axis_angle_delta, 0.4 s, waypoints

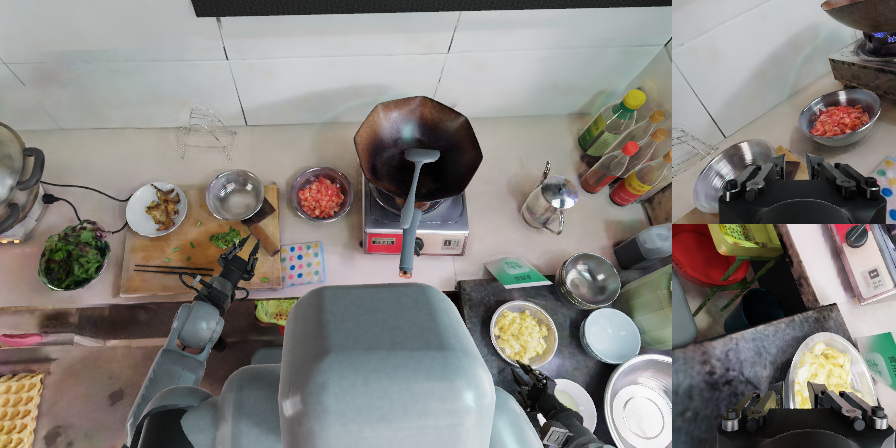R 116 -462 74, 69 13 -71, 70 -35 62, 27. L 449 180 154, 86 -32 -41, -47 -82 -34, 24. Camera 8 1 1255, 40 -3 -92, -4 -100 1

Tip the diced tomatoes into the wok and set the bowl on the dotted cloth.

right position: -2.5 -0.6 6.9; rotation: -0.54 0.50 -0.67 0.3; gripper: 2.8
left position: 3.8 -3.0 -3.0; rotation: 0.76 0.05 -0.65 29.1
